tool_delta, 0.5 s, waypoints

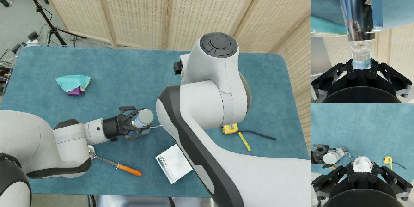R 124 617 229, 0 100 1, 98 0 19, 53. L -19 709 205, 96 -6 26, -26 -8 96, 51. Camera 856, 2 94 35, 100 -3 0

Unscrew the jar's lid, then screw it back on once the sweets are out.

R500500500500500500460 L501520500500498467460
